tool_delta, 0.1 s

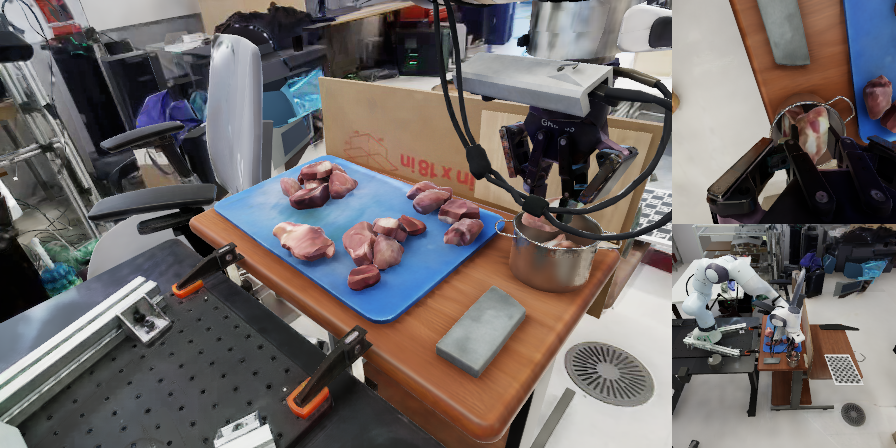R 218 262 397, -1 100 -4, -49 3 87, 32. Camera 358, -6 54 84, 99 11 0

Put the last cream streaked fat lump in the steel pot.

R486503517496498498468
